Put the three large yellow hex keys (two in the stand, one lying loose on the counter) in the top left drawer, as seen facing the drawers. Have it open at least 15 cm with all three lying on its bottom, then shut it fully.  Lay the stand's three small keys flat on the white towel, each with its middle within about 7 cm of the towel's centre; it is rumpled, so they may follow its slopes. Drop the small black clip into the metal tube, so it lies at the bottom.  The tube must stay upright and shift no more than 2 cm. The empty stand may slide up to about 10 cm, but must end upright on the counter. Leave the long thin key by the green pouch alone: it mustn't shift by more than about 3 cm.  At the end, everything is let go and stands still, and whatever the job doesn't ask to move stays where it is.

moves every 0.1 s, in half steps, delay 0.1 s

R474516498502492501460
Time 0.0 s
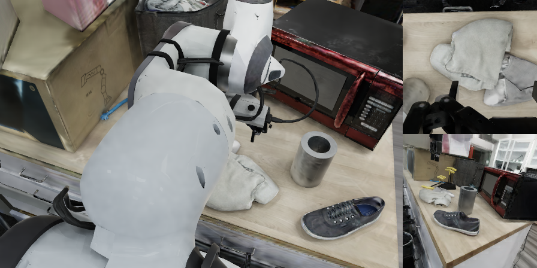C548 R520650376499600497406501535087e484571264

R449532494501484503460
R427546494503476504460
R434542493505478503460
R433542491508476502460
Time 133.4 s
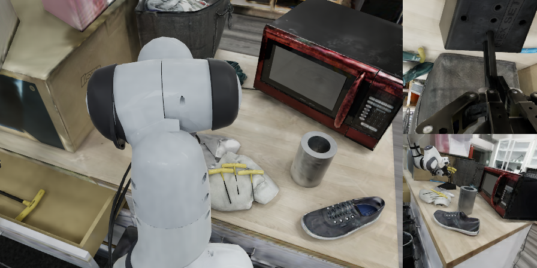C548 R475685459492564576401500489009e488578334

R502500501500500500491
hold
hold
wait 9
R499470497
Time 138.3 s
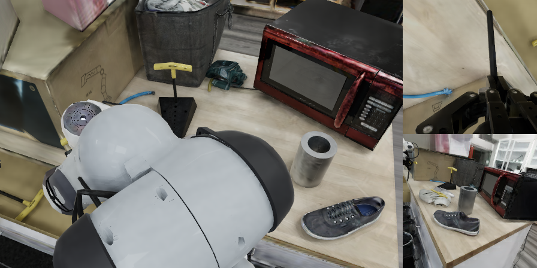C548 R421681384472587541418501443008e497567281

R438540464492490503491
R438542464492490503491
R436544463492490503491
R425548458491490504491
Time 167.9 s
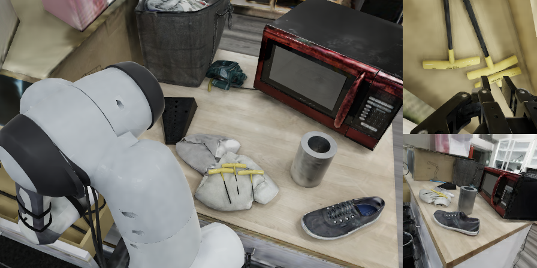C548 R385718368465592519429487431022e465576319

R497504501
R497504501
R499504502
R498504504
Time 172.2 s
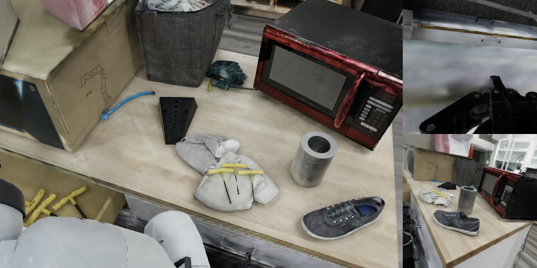C548 R389737337483588545403477506000e434593279

R544490599510508494500
R548488600510508494500e494504512
R554488615513510493500e490508515
R557488621515510492500
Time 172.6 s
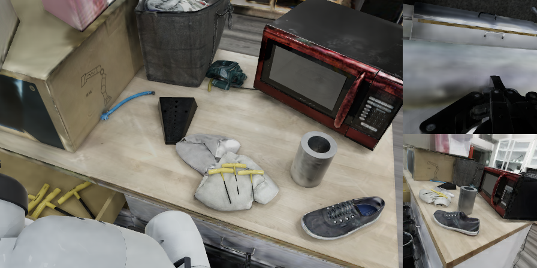C548 R391737346485587546403479508000e433594280

R557488618516510490500
R557488618516510490500
R555490617513510491500
R550492613513508491500
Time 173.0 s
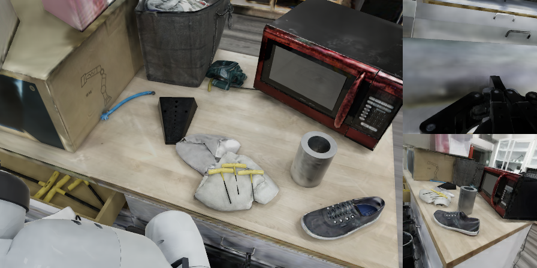C548 R397737359490585551402482511000e430596283

R549492617513508491500
R549492619514508489500
R549490617514508489500e476528526
R546490608512506490500
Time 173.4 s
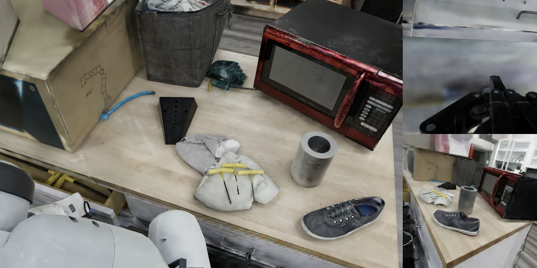C548 R401737373495584555402485515000e428598288

R541492597511502492500
R534492575508500493500
R528490564506500496500e496504534
R522488554508500497500
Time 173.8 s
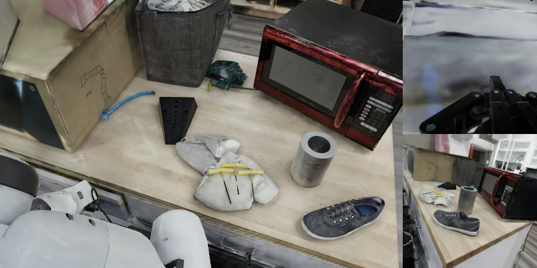C548 R406737383498583556402487515000e426600293

R518488545507500499500
R517488533507500499500
R516486530
R518486531506502501500
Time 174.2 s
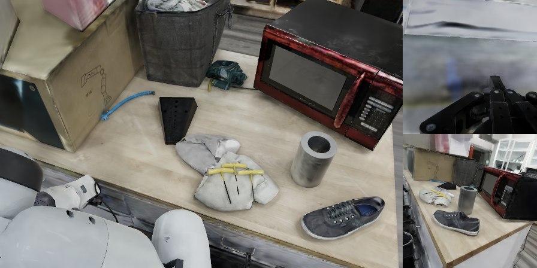C548 R406738386498583556402488515000e426601295

R518486536506502501500
R519486539506502501500
R520486539506502501500
R519486534506502501500
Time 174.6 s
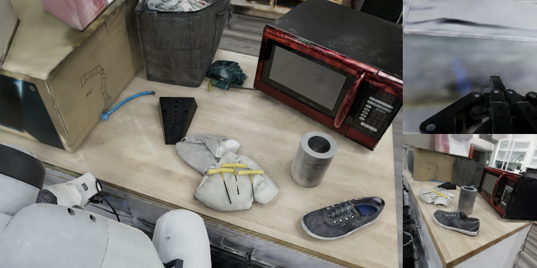C548 R407738388499583556402488514000e426601297

R517486529506502501500
R513486522506502501500
R512484520506502501500
R512484522506502501500
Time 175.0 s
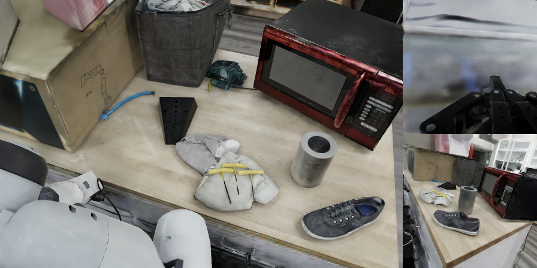C548 R408738389499583556402488515000e426601298

R512484522506502501500
R512484520506502501500
R512484520506502501500
R502482492503500504540
R491478464500498504540
R482476442497498505540
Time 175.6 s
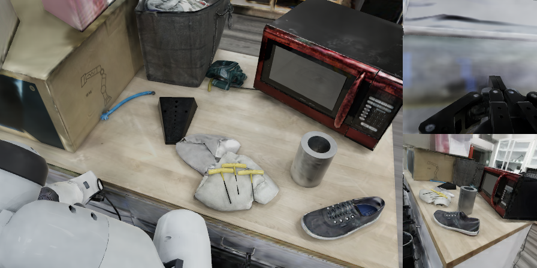C548 R407737389498582557402487515016e426600297

R486478435496498504540
R483476424493498505540
R485478423491498504539
R489480429491498504530
